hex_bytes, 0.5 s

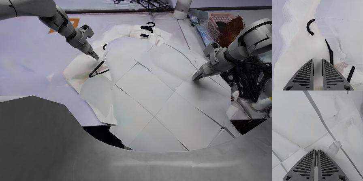R 346 526 391, -5 96 26, 98 0 20, 7. L -286 538 587, 12 93 34, 83 9 -55, 28. Base. Head 0 59. Camera 653, 0 86 51, 100 1 0

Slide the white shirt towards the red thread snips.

806804813800800800F057FF87B806800800800C2E800800800800800
